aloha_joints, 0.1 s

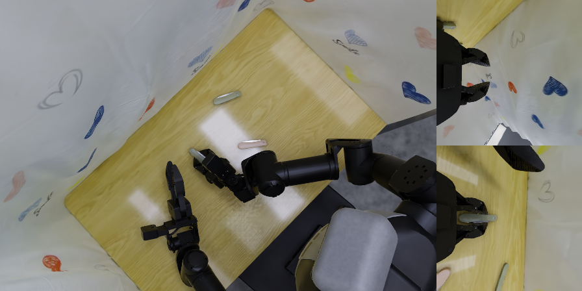R joints -21 -10 53 -87 -56 25 -57, 489 12 11, 70 1 -71, 0 -100 -1, 24. L joints -7 19 -17 -71 83 15 -51, 516 93 180, 70 -61 36, -47 -3 88, 45. Camera 359 62 1412, 7 -9 -99, -76 -65 0
[-0.115, 0.324, -0.298, -1.236, 1.455, 0.254, -0.886, 0.49, -0.368, -0.178, 0.918, -1.512, -0.978, 0.434, -0.993, 0.26]

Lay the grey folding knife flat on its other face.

[-0.115, 0.324, -0.300, -1.238, 1.453, 0.255, -0.881, 0.50, -0.369, -0.179, 0.918, -1.510, -0.982, 0.440, -0.997, 0.02]
